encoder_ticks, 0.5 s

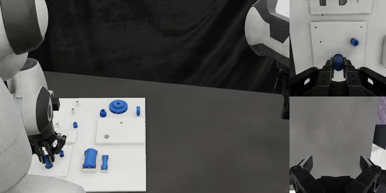R joints 0 -41 0 -152 -1 112 46, 335 -253 315, 2 -2 -100, -100 1 -2, 85. L joints -3 -3 19 -166 2 164 -36, 329 340 54, 0 -1 -100, 10 -99 1, 15. Camera -340 -7 908, 74 8 -67, 10 -99 0
2044,1581,2050,315,2039,3327,2566,85,2015,2019,2261,154,2066,3912,1633,15

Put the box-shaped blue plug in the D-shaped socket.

2044,1581,2050,315,2039,3327,2566,85,2024,1995,2261,146,2105,3905,1604,32
